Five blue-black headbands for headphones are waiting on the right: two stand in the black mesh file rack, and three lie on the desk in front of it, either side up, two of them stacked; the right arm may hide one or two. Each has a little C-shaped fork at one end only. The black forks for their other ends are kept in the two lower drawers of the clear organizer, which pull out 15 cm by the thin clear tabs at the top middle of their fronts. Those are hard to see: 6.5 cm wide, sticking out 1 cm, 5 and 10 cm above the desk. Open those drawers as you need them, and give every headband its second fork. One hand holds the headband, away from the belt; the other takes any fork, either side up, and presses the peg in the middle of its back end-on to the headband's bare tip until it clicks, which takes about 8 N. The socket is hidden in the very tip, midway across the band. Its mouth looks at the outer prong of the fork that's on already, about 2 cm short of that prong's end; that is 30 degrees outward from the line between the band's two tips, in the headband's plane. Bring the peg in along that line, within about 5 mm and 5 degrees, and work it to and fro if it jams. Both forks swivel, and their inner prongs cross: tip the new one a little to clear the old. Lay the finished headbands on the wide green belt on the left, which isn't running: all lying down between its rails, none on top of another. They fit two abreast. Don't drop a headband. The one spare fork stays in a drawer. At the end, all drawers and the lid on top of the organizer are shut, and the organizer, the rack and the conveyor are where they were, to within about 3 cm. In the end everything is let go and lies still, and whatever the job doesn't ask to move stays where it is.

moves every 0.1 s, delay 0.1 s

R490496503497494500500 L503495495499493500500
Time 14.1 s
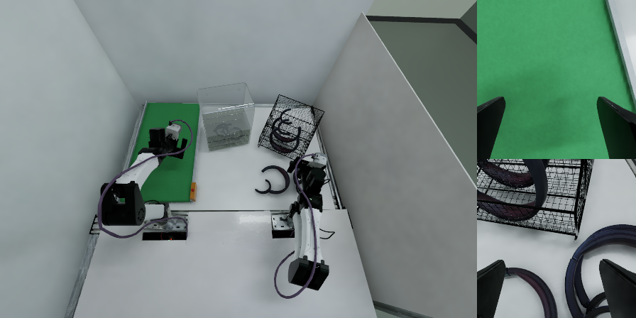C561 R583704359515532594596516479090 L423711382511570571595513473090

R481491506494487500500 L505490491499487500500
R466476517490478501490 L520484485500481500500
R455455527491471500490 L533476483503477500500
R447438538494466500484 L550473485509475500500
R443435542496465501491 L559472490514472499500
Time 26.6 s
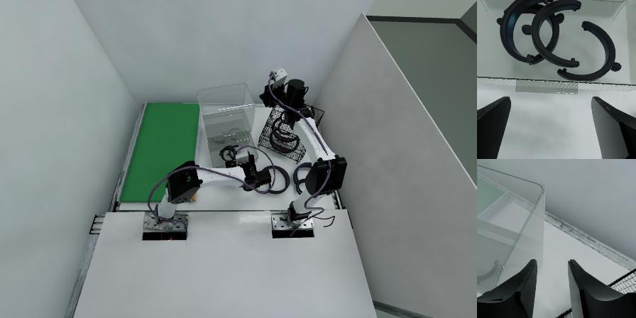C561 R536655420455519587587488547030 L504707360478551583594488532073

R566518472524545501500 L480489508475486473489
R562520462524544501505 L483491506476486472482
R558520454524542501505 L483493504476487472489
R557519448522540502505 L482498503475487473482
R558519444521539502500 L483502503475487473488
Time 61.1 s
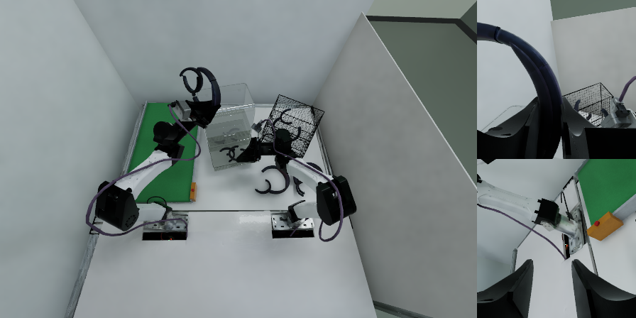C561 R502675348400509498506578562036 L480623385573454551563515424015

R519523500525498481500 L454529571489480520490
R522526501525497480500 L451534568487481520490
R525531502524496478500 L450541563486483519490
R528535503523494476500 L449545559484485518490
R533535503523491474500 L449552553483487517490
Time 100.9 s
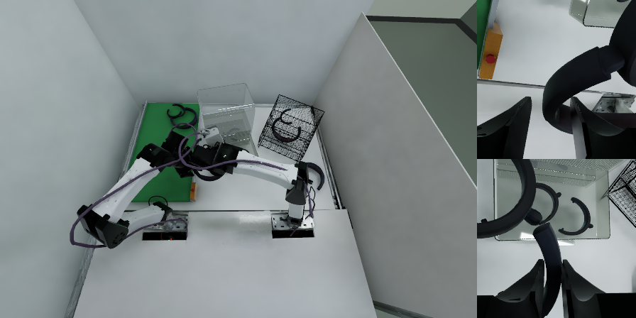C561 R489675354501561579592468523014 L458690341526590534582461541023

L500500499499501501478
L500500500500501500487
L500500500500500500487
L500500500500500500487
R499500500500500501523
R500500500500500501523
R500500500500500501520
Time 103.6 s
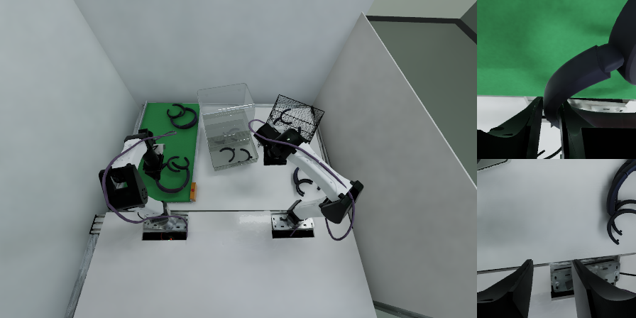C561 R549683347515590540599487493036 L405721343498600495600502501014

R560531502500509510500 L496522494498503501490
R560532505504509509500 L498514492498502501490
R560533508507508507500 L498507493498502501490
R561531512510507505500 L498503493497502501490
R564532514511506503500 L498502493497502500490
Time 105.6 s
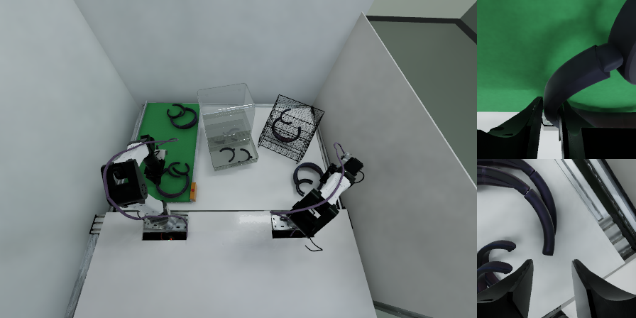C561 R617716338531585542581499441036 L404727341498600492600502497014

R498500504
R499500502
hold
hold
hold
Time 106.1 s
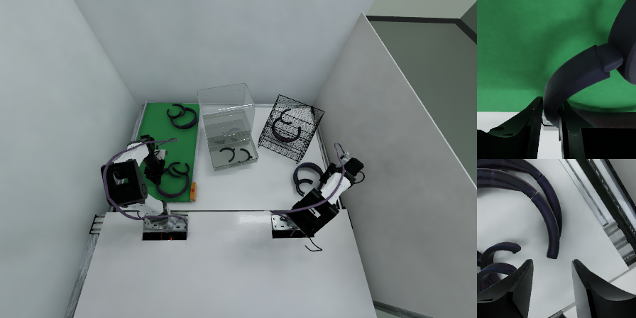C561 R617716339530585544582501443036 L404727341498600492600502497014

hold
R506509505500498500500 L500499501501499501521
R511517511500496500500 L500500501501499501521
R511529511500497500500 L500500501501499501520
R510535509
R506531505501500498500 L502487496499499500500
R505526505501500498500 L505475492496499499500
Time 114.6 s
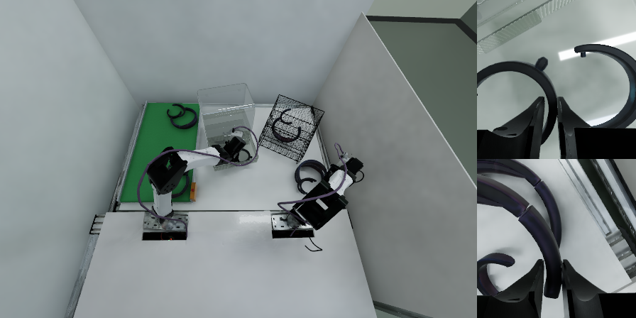C561 R619722341526587542583502445015 L500722379518574564597497475010

R475484503507509513490 L493447495501503508491
R459465506513515521490 L497436496509509511491
R449450509516518526490 L501430498516515515491
R439440508518521530490 L501437491519521521491
R432438504518521534490 L501445487520524526491
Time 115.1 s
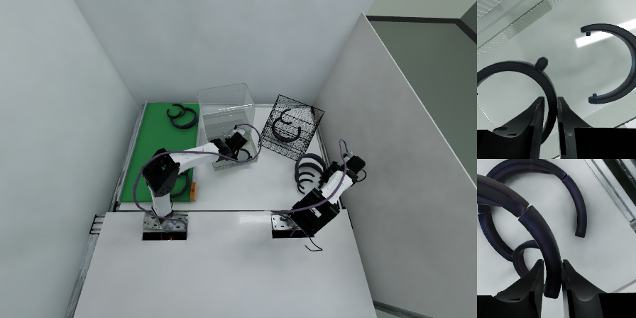C561 R609707344520582553574523437015 L497710375513577563592513464010

R427442498517522537490 L500449487520525528491
R424445494515522540490 L498448487521524529491
R423449492513521542490 L498444488521524528491
R424450490511520544490 L500440488522524527491
R431454492509519544490 L501439488522524527491
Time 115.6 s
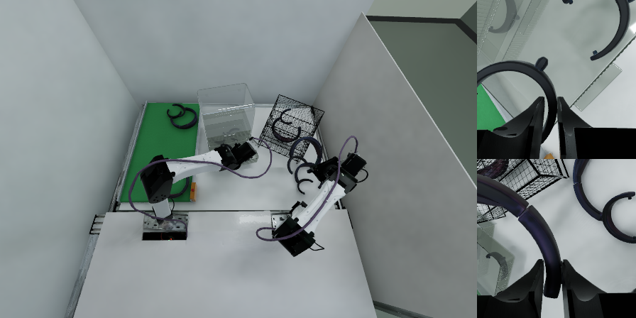C561 R585683344506571570545561435015 L498701365509572569564549441010

R438456494508519544490 L501439487522524527491
R448465508503514543490 L501440486521524527491
R455471521500510541490 L501440484521524527491
R450480536495500536490 L501440484521523527491
R447486549493493530490 L501439482521523526491
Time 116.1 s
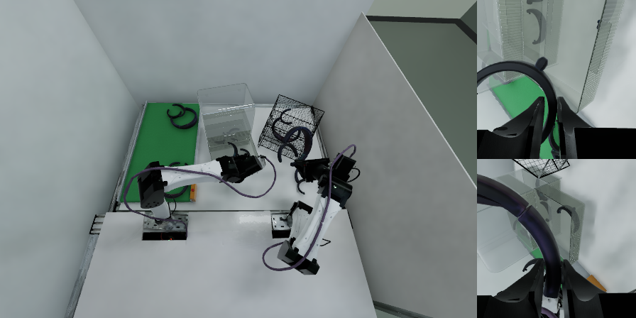C561 R561670344478564574509577436015 L499690356511564576519574436010

R437491549491487523490 L501440482520523526491
R430493545492484518490 L500440481520523526491
R424495530494483513490 L501443480519523526491
R422496518497482511490 L501447479519522525491
R436506513499488508490 L506446481516517519491
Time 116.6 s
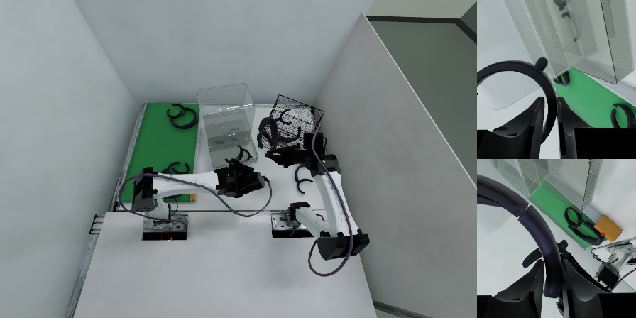C561 R530672353443568547516565426015 L500678346516557581471581449010

R450516513501493506490 L509443483514512513491
R471521512502499503490 L511444490510506502491
R485529508500501500490 L512452495508502495491
R494523507 L507471500506499496491
R498514508500503499490 L504481501506498498491
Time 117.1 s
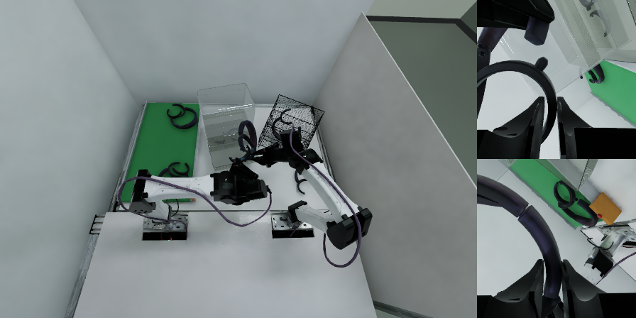C561 R517677353436565540521565427015 L504665341522553582459581458010

R499510508 L505484501506498497491
R499510507 L504484501506499497491
R499510507 L504483501506499496491
R499509506 L504483501506499495491
R500509505 L504485501505499495491
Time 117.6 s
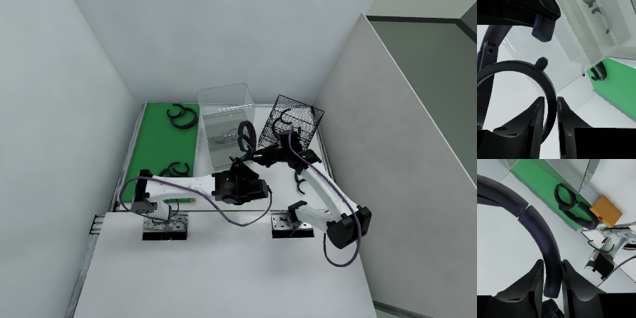C561 R517678354436565541520565427015 L504664341521552583459582459010

R500508503 L503489501504499496491
R500504502 L503493501502499497491
L502496500
L502499500
hold
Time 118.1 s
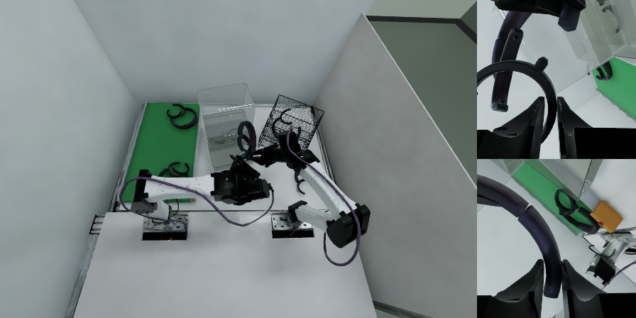C561 R517680355437566541520565426015 L504660341521548585462584462010

L501503500
L500503500
L500502499
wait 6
R500497497501499501490 L499502502
R499493495502498502490 L499503504499499501491
R499491493502498503490 L498504505
R499488492503498503490 L498504506499498501491
R499489493503498503490 L498503505
R499492494502498503490 L497503506
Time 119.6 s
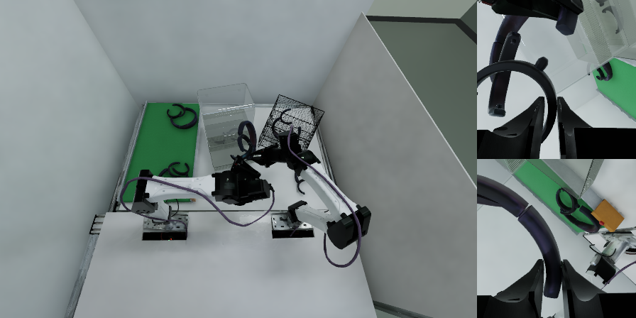C561 R517678354436564543519567428015 L505661341521548585461584462010

R499494496 L497502506
R499496496 L496501506
R499495497 L496501505
R499495497 L497501505
R499495498 L497501505
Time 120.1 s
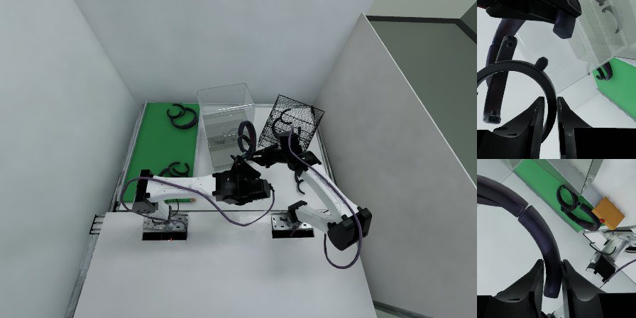C561 R517678353435564542519567428015 L505661341521548585461584462010

R499496499 L497501505
R500498500 L497501504
L498501502
hold
hold
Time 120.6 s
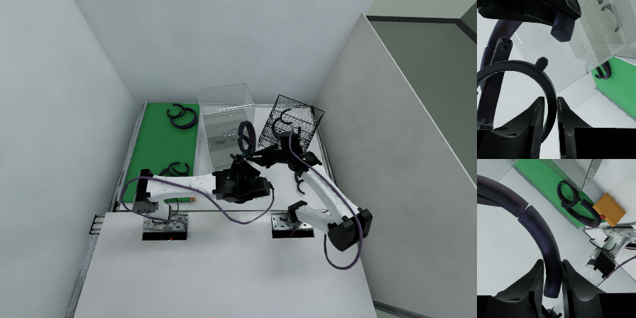C561 R516677352434563541519567429015 L505662343520549585462584461010

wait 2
L502504500500500502491
R500500500 L504509500500500503491
L504509500500500503491
L504510500500500504491
L504509500500500503491
L503508500
L503507500
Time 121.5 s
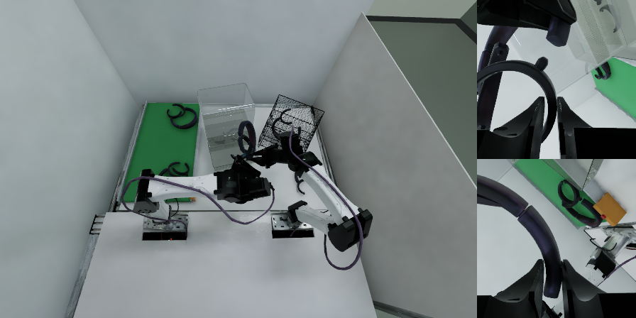C561 R516677352434562542519568429015 L505663343519549585461583461010

L502506500
L502506500
L502505500
L502503499
L502502500
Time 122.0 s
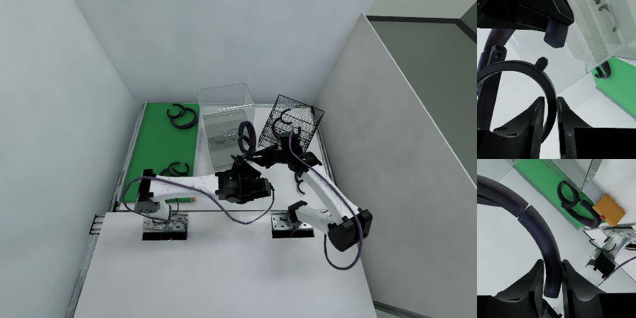C561 R516677352434563542519568429015 L505664343518550585459582461010

hold
hold
L500498499
L500498499
hold
L500498500
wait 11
R500500500 L500501499502499499491
R500501499 L501502498503498498491
R499499500 L502505498502499498491
R498497499501499501490 L502507499
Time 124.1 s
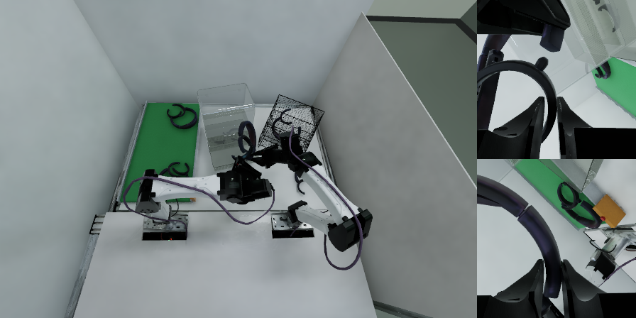C561 R517677353435563542519568429015 L506665343518548586459583462010

R496492500502498503490 L504512498499500500491
R494487500503498505490 L506517497497501501491
R491478499505496508490 L508523494494503502491
R488469499508495511490 L510530492491504504491
R482451497512491517490 L514544487485507506491
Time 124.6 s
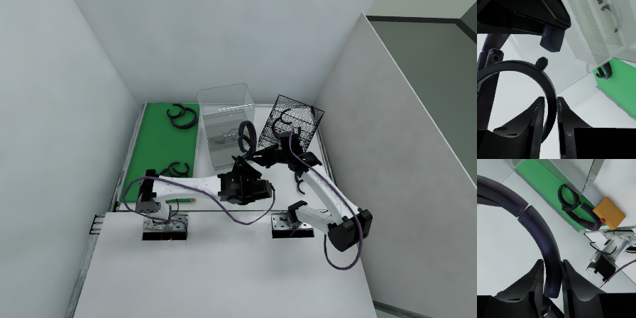C561 R517678353435563543519568429015 L506666343518546587461584463010

R477433495517488522490 L517558482480509509491
R474422493519486525490 L519566478477510510491
R472412490522484528490 L520574475474512512491
R472409489523484529490 L520576474473512512491
R471405488523483530490 L521578472472512513491
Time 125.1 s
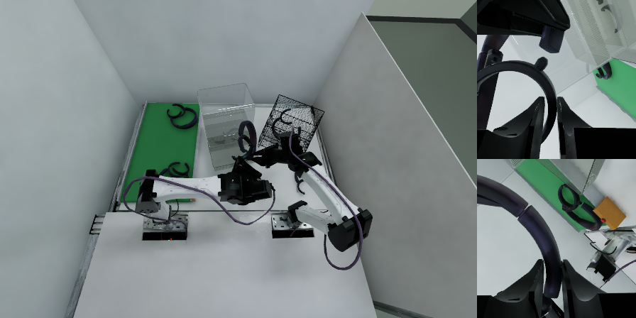C561 R517677353435563543519568429015 L506666343518546587461584463010

R471405488524483530490 L520578472472512513491
R473407489523484529490 L520577473472512513491
R476420491520486525490 L517566477476510511491
R479432493517489521490 L515556481480509510491
R482445496514491518490 L513546485484507508491
R485457498511493514490 L511537489487506506491
R491475498506496508490 L507522493492503504491
R497493499502498503490 L502508498498500502491
R499499498500499501490 L500503499500499501491
R501504497498500499490 L498498500502498501491
R501504497
R501504497
R501504497
R501503497
R501503497
R501504497
R501504498
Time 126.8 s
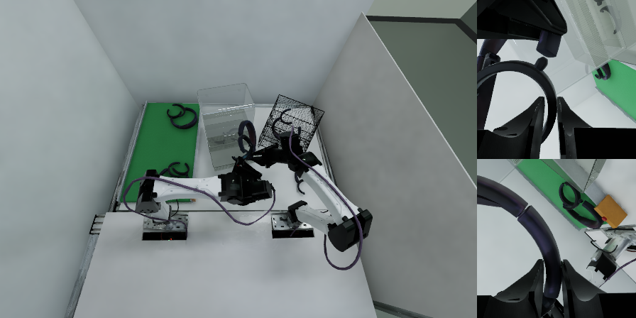C561 R517677353434562543519568429015 L506666343518546587461584463010

R501503498
R501503498
R501503498
R501503499
R501503499
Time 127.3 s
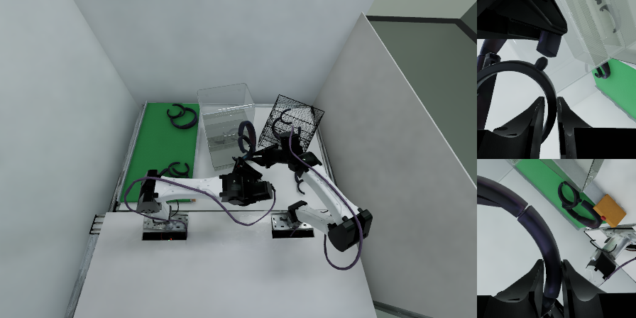C561 R517677352434563542519567429015 L506667343517546587461584463010

R501502499
R501502499
R501502499
R501502499
R501502499
R501502499
R501502499
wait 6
L500500500
R500501499 L500501500
L500501500499500500525
L500501500499500500525
L500501500499500500522
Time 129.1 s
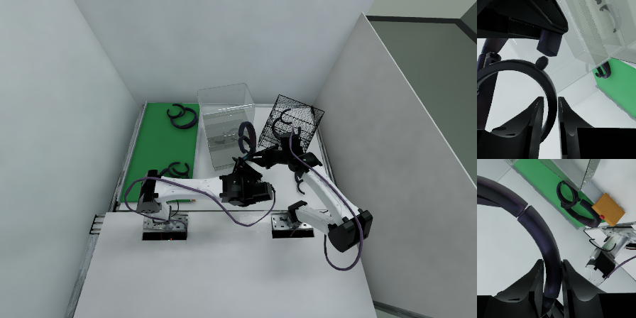C561 R517678352435563541519566428015 L506666342517546587460584463022

R499496502 L503503499
R498494503503500501490 L504504499497501498500
R498494503503499501490 L504504499497501498500
R498494503503499501490 L504505498497501498500
R498494503503500501490 L499503490498499500500
R498494503503500501490 L494501482498498502500
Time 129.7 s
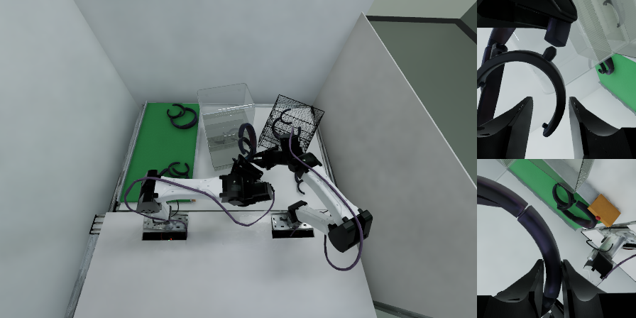C561 R517679351435565540520565427015 L505666343515545588460584464034

R498494503503500501490 L494493469497499500500
R499494503 L494486459496501499500
R493494496501494505490 L495481458491507494500
R487495489499489508490 L494480463487512491500
R480494478496481514490 L488480478482521486500
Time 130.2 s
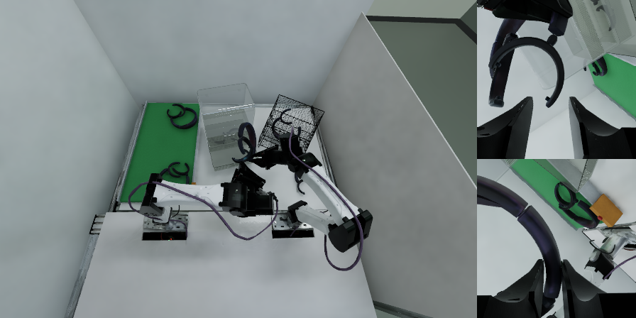C561 R516678351433562540519567428015 L507661330522550584461583461034

R476497470494475517490 L483471489478528478500
R474503463491470519490 L481467503482535471500
R475506459490468520490 L488465512486538466500
R478507460490468520490 L499471521497537465505
R481506461490469520490 L511473522505537463505
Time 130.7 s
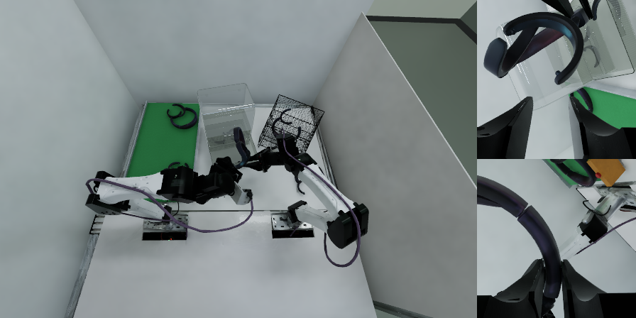C561 R508678342414549515526566429015 L492649334561551561477585452035

R486505467491473517490 L515475520511534462505
R490505472491477514490 L513471517515532460500
R495503479493483510490 L507468508516530459500
R498503483494488507490 L500468501516528460500
R500503487495492505490 L502480496512524467500
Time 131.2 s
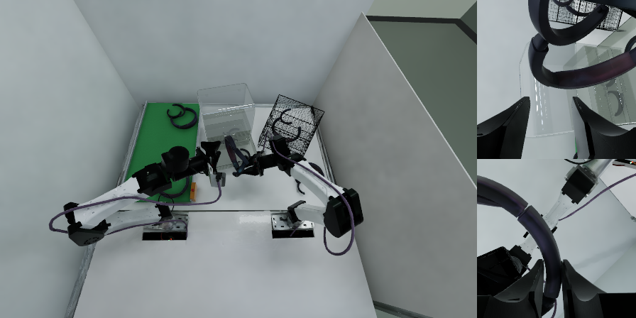C561 R503679336407537492532565430015 L486649347586517549504592462040

R501504488495494503490 L505491495509520474500
R501505489495495502490 L516495494505516484500
R502505490495495501490 L521497497503511491500
R502506490494495501490 L518494497503508495500
R502506490494495501490 L512495496502505496500
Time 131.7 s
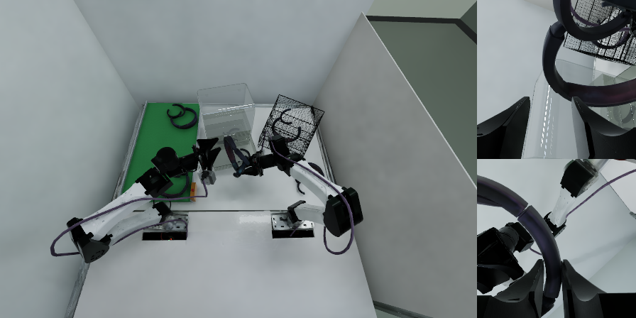C561 R503678335407535491532566432015 L487649350592499540516593466040

R502506491494496501490 L507492493502505495500
R502505493496498500490 L505492492502505495500
R502502495 L504491492503504495500
R501500498 L504492492502504496500
L503495492502504497500
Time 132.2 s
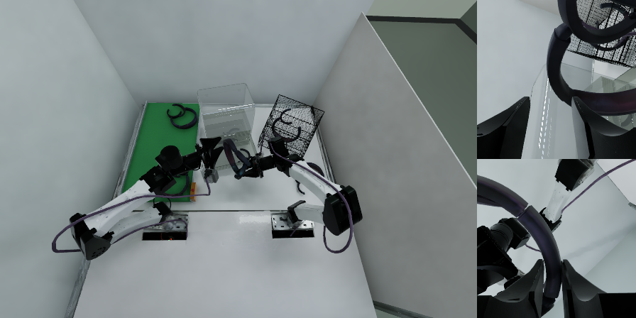C561 R503680333407534486533563430015 L488648350592497539517593466040

L503499494501503498500
L502503497
L501505499
L501505501
L500503501
